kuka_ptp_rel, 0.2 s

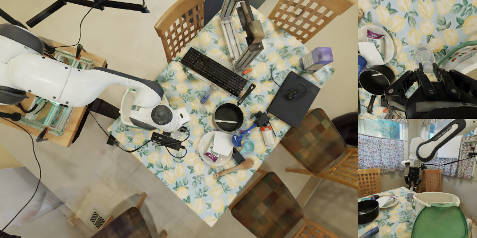R joints -5 36 6 -95 -6 137 -84, 715 12 214, 11 0 -99, -99 -2 -11, 28. Camera 760 -58 1086, -5 14 -99, 94 33 0

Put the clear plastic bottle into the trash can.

PTP_REL {A1 -0.09, A2 -1.79, A3 0.13, A4 -0.62, A5 0.17, A6 -1.15, A7 -0.11}
GRIP(0.2)
